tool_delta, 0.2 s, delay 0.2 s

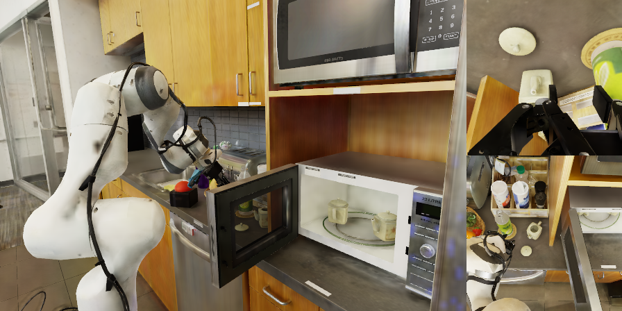R -13 389 1154, 59 81 1, 0 -1 100, 42. Camera 504, -1 19 98, 100 4 0

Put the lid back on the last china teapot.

R506444509508537512501
